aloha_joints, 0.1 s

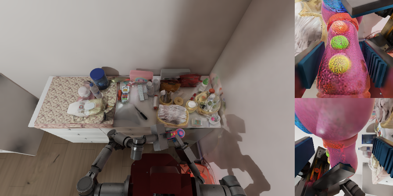R joints 62 -97 46 124 -8 -1 -101, 301 -104 182, 82 51 26, 17 21 -96, 74. L joints -152 -106 160 -115 -39 95 -23, 310 -76 192, 27 -63 -72, -96 -17 -22, 46. Camera 76 50 1128, 48 3 -88, 1 -100 -2
[-2.645, -1.847, 2.790, -2.012, -0.682, 1.658, -0.401, 0.62, 1.079, -1.693, 0.802, 2.166, -0.148, -0.014, -1.771, 1.00]

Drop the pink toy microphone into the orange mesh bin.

[-2.645, -1.847, 2.790, -2.012, -0.682, 1.658, -0.401, 0.01, 1.092, -1.704, 0.802, 2.164, -0.150, -0.032, -1.771, 1.00]
